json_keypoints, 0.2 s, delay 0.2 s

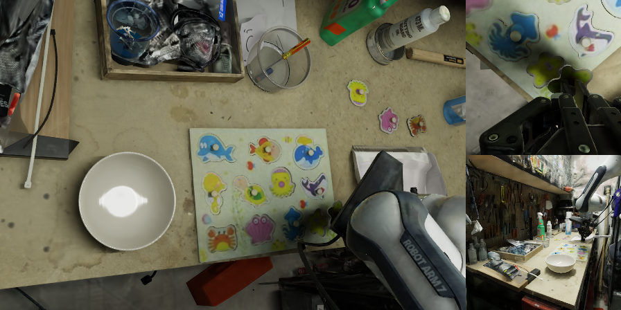R 431 -382 62, 8 -12 -99, 75 -65 14, 11. Camera 444 203 715, 13 -48 -87, -6 -88 48
{"arm": {"points": [420.8, -367.9, 181.2, 418.8, -372.0, 60.3, 442.2, -392.2, 64.6]}}

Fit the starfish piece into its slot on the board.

{"arm": {"points": [407.4, -353.8, 155.9, 412.3, -361.9, 35.8, 425.4, -376.8, 39.0]}}
